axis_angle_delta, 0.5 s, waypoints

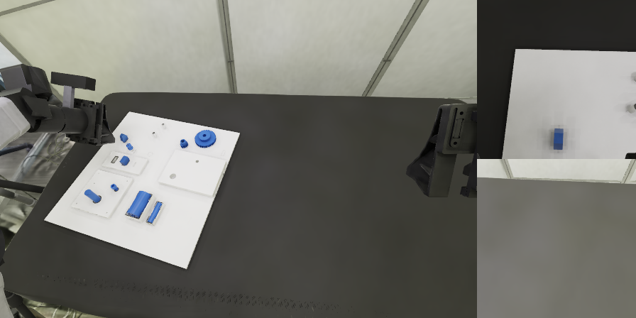R 338 -246 238, 76 1 -65, 2 -100 0, 73. L 543 411 64, 63 -14 -76, -22 -97 -1, 31. Camera 161 7 526, 57 8 -82, 4 -100 -6

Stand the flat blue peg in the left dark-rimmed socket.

right position: 0.0 0.0 0.0; rotation: -0.07 1.00 -0.07 0.1; gripper: 7.4
left position: 2.4 -0.5 -0.3; rotation: -0.04 -0.09 -1.00 2.9; gripper: 3.1
